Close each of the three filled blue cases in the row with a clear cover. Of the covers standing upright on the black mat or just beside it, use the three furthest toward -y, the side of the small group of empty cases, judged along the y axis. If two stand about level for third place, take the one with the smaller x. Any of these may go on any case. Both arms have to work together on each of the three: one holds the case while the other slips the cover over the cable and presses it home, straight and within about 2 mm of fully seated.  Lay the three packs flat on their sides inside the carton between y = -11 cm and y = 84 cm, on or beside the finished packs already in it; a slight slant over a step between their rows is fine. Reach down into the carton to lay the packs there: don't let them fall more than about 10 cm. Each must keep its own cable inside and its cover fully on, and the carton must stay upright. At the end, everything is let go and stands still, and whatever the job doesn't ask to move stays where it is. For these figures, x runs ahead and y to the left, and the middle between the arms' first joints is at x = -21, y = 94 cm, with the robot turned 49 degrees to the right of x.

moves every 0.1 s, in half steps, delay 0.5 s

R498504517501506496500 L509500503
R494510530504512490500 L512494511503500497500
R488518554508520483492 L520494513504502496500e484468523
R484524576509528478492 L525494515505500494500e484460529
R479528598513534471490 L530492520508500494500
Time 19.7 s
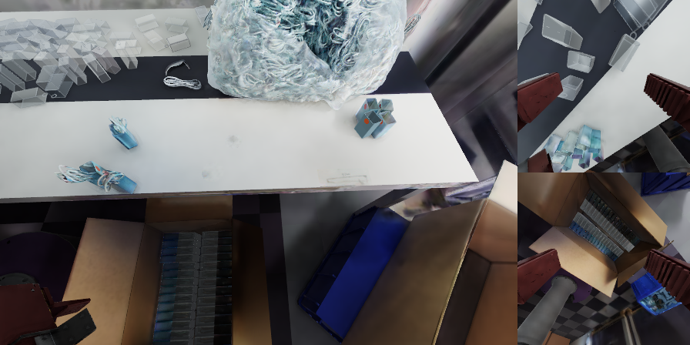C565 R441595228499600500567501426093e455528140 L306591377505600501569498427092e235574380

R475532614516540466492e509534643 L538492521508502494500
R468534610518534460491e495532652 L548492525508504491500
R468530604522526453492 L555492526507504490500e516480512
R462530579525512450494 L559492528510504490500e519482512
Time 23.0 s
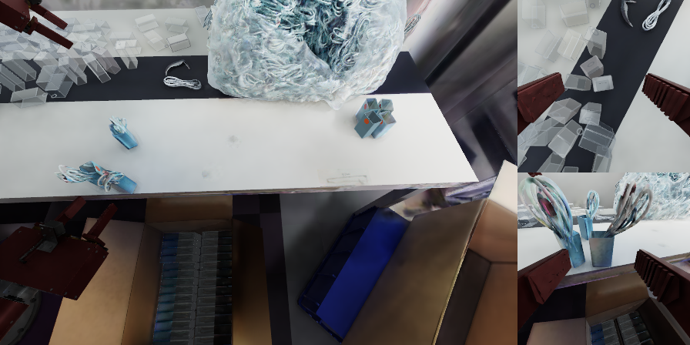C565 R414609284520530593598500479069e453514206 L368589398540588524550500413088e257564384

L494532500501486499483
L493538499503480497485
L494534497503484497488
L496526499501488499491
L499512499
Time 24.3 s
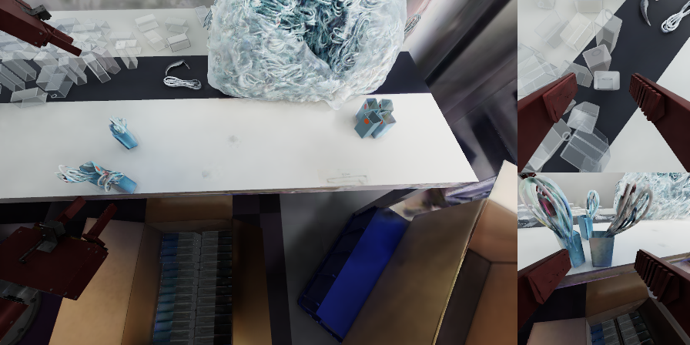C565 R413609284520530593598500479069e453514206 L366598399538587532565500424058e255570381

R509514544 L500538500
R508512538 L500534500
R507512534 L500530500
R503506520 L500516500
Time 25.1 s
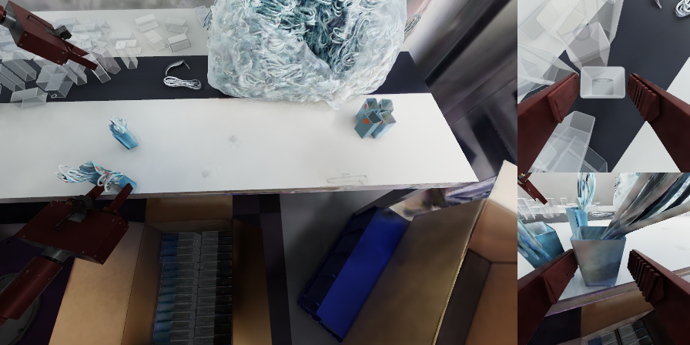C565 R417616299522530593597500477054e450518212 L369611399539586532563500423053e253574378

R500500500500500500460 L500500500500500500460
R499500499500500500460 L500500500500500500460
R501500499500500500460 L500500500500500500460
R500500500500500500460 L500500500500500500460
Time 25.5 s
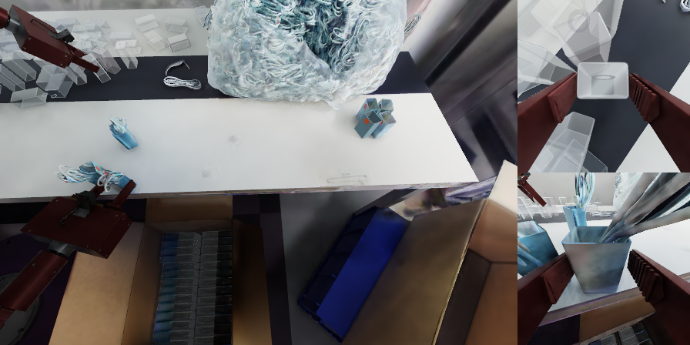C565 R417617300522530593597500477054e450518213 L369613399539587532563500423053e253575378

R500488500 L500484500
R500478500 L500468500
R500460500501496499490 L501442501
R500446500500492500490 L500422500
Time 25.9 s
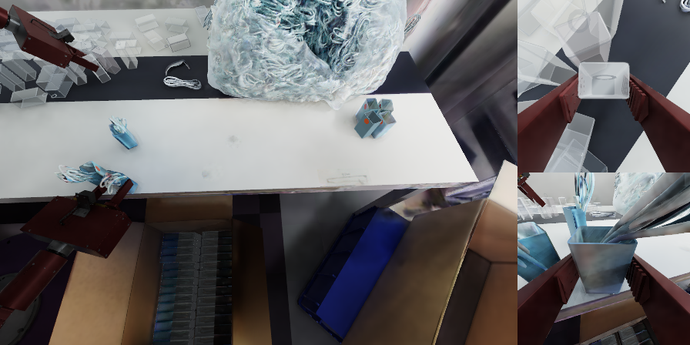C565 R417616301522530593597500477041e450518213 L369613399539587532563500423041e253574378

R503436508500482500490 L504406498
R503432514501472499490 L505398494501504499490
R505448521501460499490 L526406461501524499490
R507464528501452499490 L543416431500542500490
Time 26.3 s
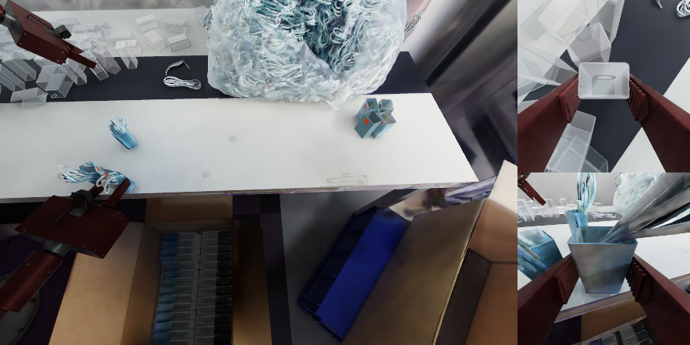C565 R417613300521530593597500478041e450515212 L369608399539587532564500423041e254573379

R508478529500452497490 L551422416500548500490
R507486531500452497490e548566364 L552424412500550500490
R504490528500466489490e559644311 L554426410500552500490
R524498512500490489490e530600377 L531458449500528497490
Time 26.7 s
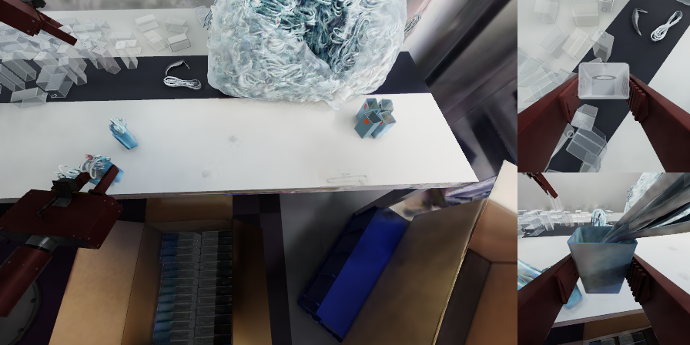C565 R416601303504530595600501495041e452500206 L370589397540586530560500420041e260566383

R518500498 L508488488
hold
hold
hold
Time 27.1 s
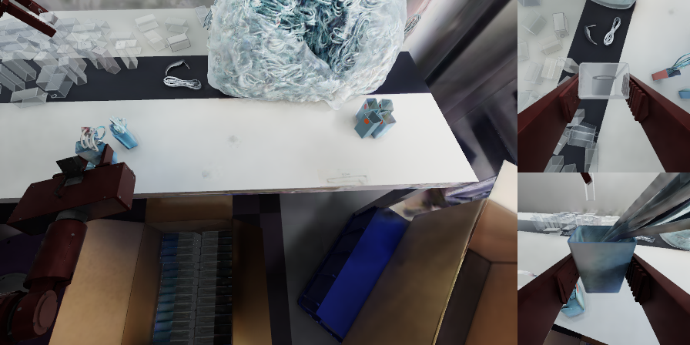C565 R414596309473530592596501528041e456498192 L380574381547587516531500405041e269558384

R496492502 L501492490500508500490
R492484503500502500490 L505484480501516501490
R487474505500506500490 L509470464500528500490
R483466503500510503490e500486492 L511458453500538500490
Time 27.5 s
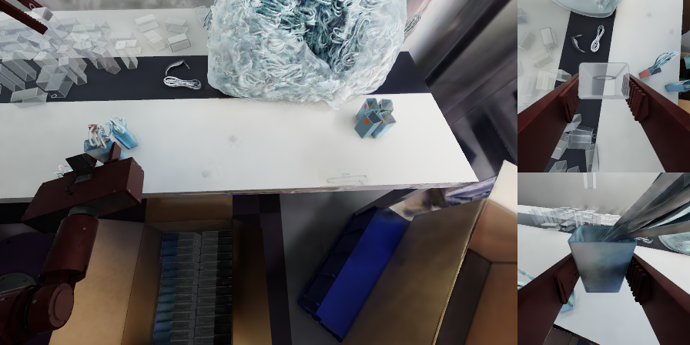C565 R418596310471532590595497531041e460510177 L384568374550586509519500402041e274555384

R468466505500512503490e495462523 L514448439500546500490
R455470507499512504490 L515442429500554500490
R444480508499508504490 L517446420499558501490
R439490506500506503490 L518454416499558501490
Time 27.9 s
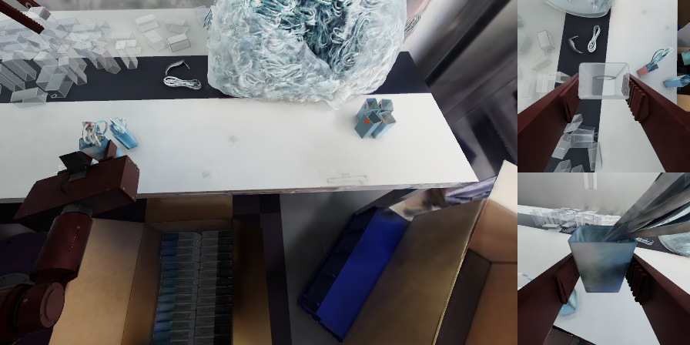C565 R416594311472532591595496531041e460509177 L384566372550586505510501400041e275553384

R448494503501506501490 L518464413499558499490
R456496503500506500490 L518470410499558499490
R468498502 L518478407500558500490
R476498502 L518482407500558500490
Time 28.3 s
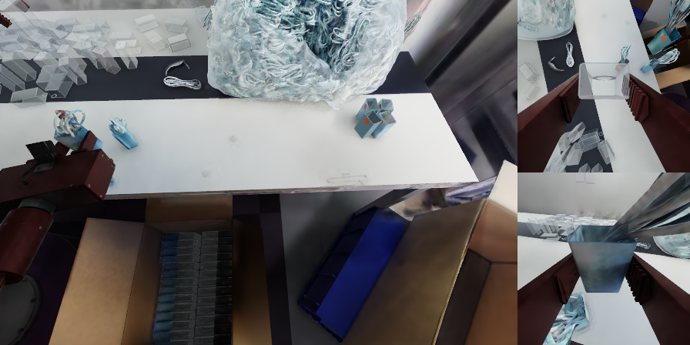C565 R409587312479531593597498523041e458502183 L387556358548587486472501404041e282547383

R489500500 L518484407500558500490
L518486407500558500490
L516490422500548503490
L513490433500540503490
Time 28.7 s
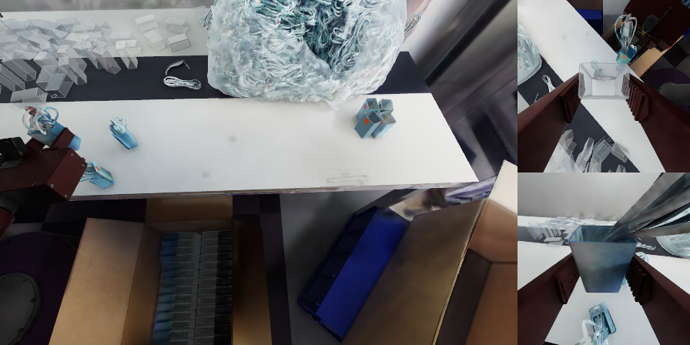C565 R399586313483530594598499518041e456498193 L390549341539586468436500423041e292540379

L510492452500530500490
L506496467500520500490
L502498483500510500490
L501498496e499490504
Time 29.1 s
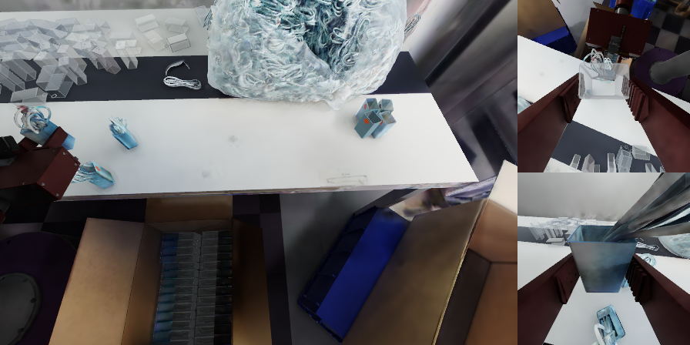C565 R396585313483530594598499518041e455497196 L394545320519586453407501462041e307532368

Le496492507
hold
hold
hold
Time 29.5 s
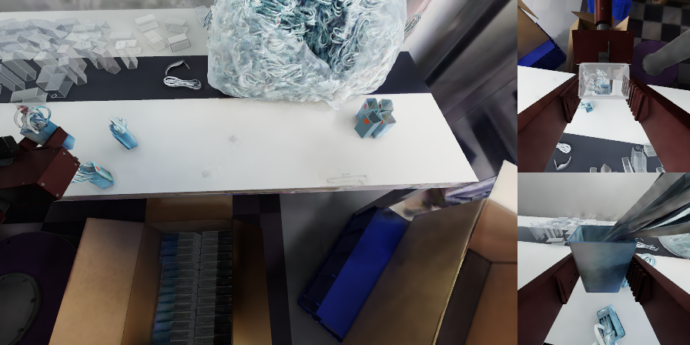C565 R396585313483530594598499518041e455497196 L396544310509586450402500482041e314526361

hold
hold
L514506497
L528510493
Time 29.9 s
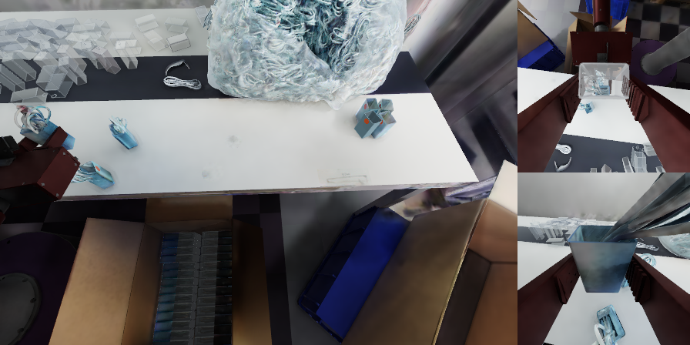C565 R396585313483530594598499518041e455497196 L396544310508586451401500483041e314525360

L538520489
L545528487
L527538492e504496493
L506544497e491512513
L482536508
L465526514
L464522515
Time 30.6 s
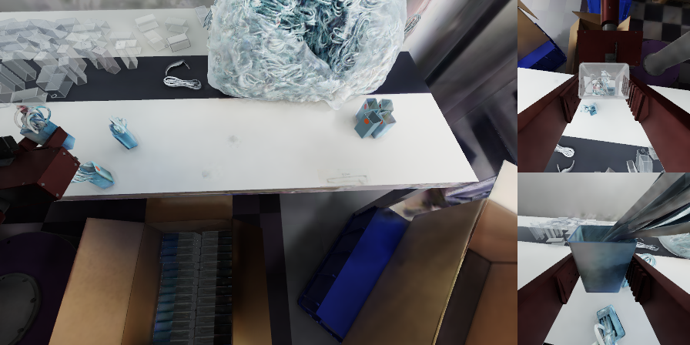C565 R396585313483530594598499518041e455497196 L402548309509586450402500483041e316524358

L468520514
L480524509
L493526504e485510516
L497516500e490500510
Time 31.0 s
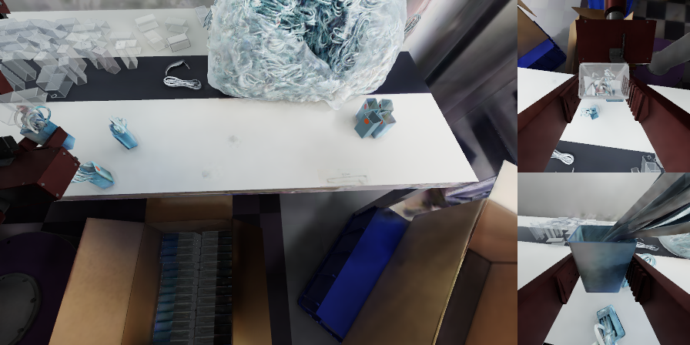C565 R396585313483530594598499518041e455497196 L402555308509587451401500483041e315527359

L499504501
hold
hold
L501506499
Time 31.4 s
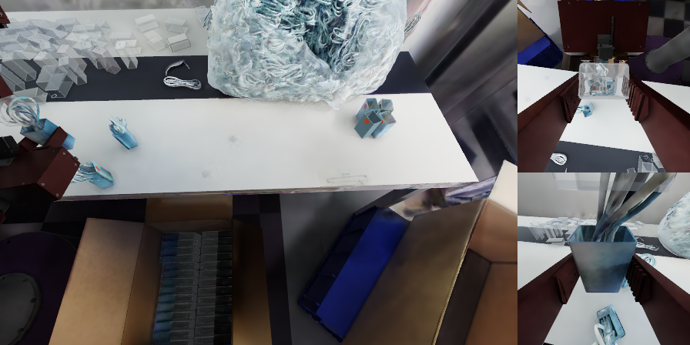C565 R396585313483530594598499518041e455497196 L397560311509587451401500483041e311532364

L500512497
L499514499
L499518499
L500518500
L499516499
L499516499
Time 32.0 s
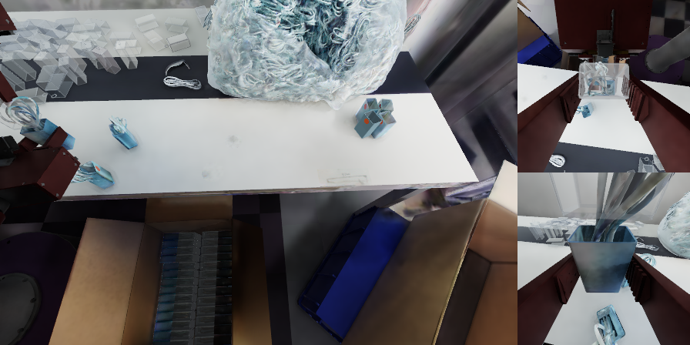C565 R396585313483530594598499518041e455497196 L397562311509586451401500483041e310533365

L499518499
L499512499
L499506501e496494507
Le497492506
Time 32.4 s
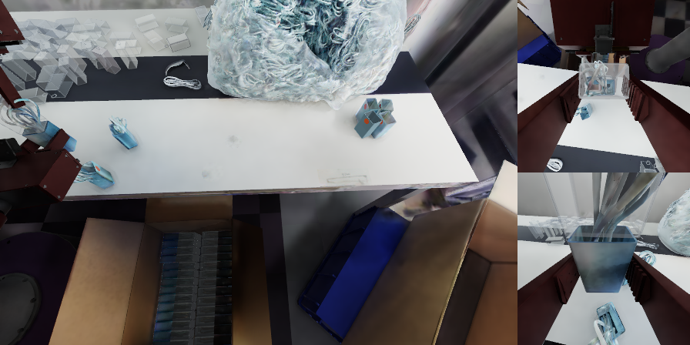C565 R396586313483531593598499518041e455497196 L396565310509586450402500482041e309535365

hold
hold
hold
L499496501501502499524
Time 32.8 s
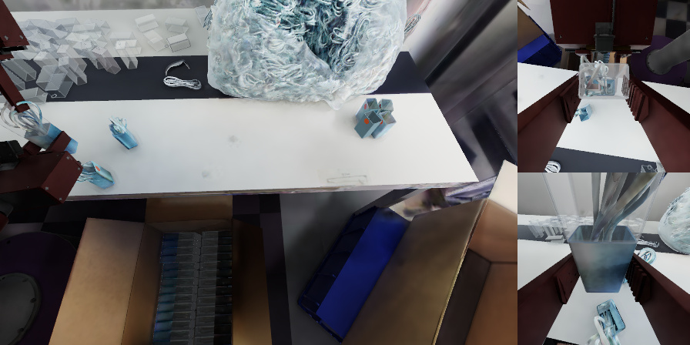C565 R397587312483532593598500518041e455497196 L396566310510586450402500481041e308536365

L497488503501502499524
L499478504500500500515
R500506497 L502468504
R501504499 L500444506
L499422510
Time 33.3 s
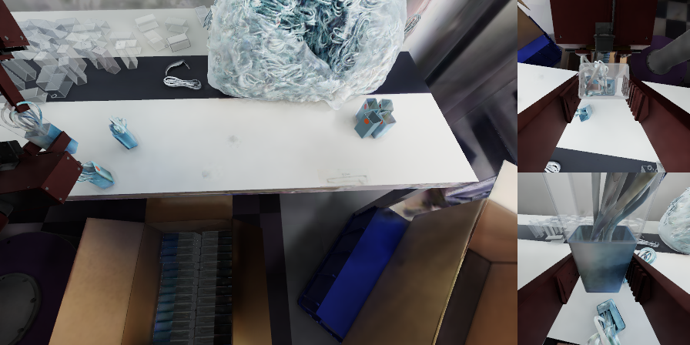C565 R397587312483532593598500518041e455497196 L396566310510586450402500481041e308535366

R506486500501498501490 L497442541500484500500
R513468501504496504490 L494470574500470500500
R527444501509492503490 L492510599500460500500
R534424499511488502490 L490542611500454500500
